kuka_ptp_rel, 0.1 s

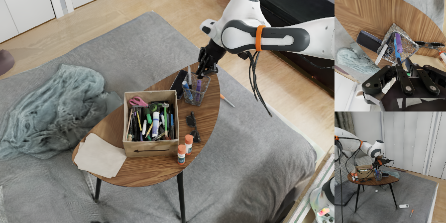R joints -9 9 7 -109 21 127 -67, 647 32 162, 24 30 -93, -82 58 -2, 19. Camera 176 764 1054, 40 -46 -79, -75 -66 0

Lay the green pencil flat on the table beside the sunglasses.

PTP_REL {A1 1.16, A2 1.69, A3 1.15, A4 2.69, A5 -2.33, A6 -2.47, A7 -3.85}
GRIP(19.1)
